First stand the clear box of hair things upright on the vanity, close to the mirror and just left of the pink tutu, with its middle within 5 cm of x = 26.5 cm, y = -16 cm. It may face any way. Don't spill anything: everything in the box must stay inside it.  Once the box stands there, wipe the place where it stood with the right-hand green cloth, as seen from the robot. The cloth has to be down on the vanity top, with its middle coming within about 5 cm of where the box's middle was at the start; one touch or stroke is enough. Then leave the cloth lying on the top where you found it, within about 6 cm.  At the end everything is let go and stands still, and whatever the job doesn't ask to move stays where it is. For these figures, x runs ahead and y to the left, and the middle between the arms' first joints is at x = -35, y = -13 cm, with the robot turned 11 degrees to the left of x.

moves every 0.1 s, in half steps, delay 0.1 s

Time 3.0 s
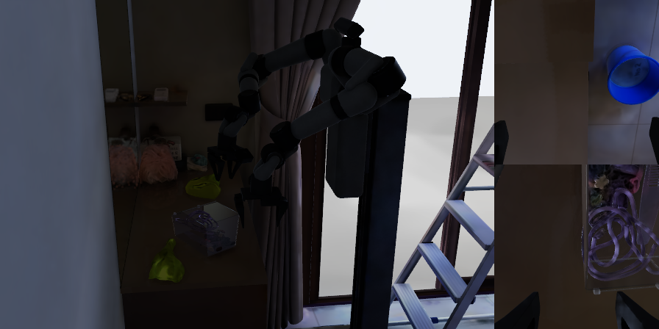C520 R480663660492600495421490440047e508592743 L506672597498600498599502511089e581569591

R505494485
R507496490
R507496493
R507496493
R507496493
R504496493
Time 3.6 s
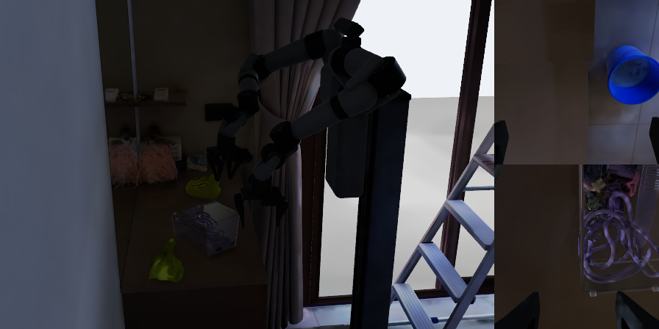C520 R480663659492600495421491439047e508592742 L506672597498600498599502511089e581569591

R503498494
hold
hold
hold
R499516499
R497532497
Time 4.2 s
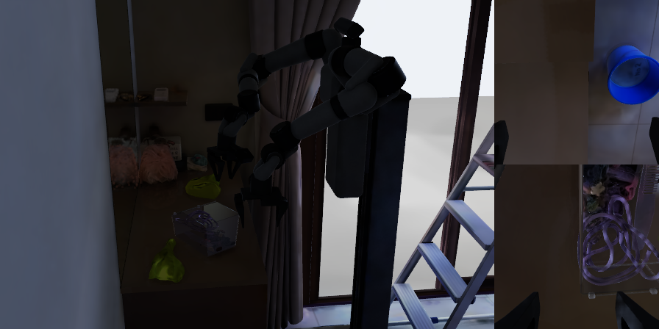C520 R481662658492600495422491438047e508592742 L506672597498600498599502511089e581569591

R496556496500498500495
R496574496501498501495
R500558497
R500552494500498500495
R493558493499498501495
